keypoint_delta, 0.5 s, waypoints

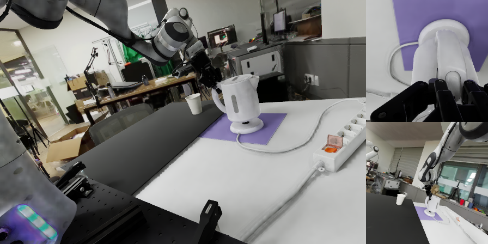R 104 198 785, 34 90 -29, 66 -1 75, 19. Camera 379, -10 35 93, 96 28 0

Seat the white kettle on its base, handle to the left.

R506509510511500516486501489
